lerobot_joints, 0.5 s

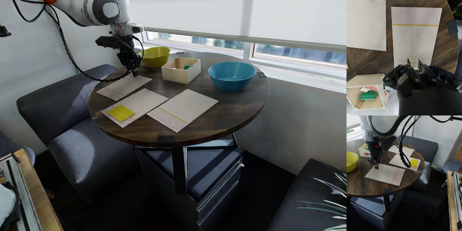R joints 15 26 -1 -101 -1 127 6, 634 158 43, -2 -2 -100, -13 99 -1, 29. Camera 232 -584 382, 51 62 -60, 71 -69 -11
{"j1.pos": 14.9, "j2.pos": 26.3, "j3.pos": -0.8, "j4.pos": -100.6, "j5.pos": -0.8, "j6.pos": 126.5, "j7.pos": 6.4, "grip.pos": 33}

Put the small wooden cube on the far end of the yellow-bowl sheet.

{"j1.pos": 14.8, "j2.pos": 27.9, "j3.pos": -0.6, "j4.pos": -100.7, "j5.pos": -0.5, "j6.pos": 129.8, "j7.pos": 6.4, "grip.pos": 0}
